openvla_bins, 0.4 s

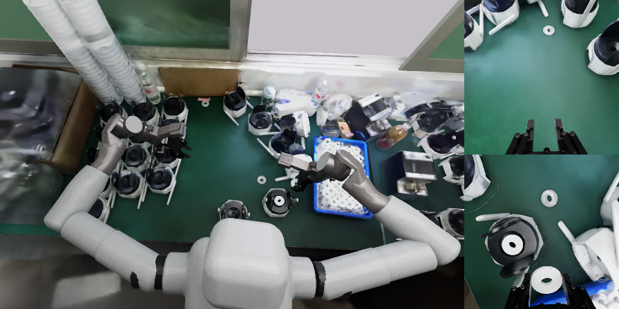R 259 115 1009, -22 31 92, 40 -83 38, 41. L -182 -10 1025, 65 35 67, -7 91 -40, 28. Camera 1145, 2 -40 -92

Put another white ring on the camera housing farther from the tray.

45 160 114 118 133 89 111 128 128 128 128 128 128 106
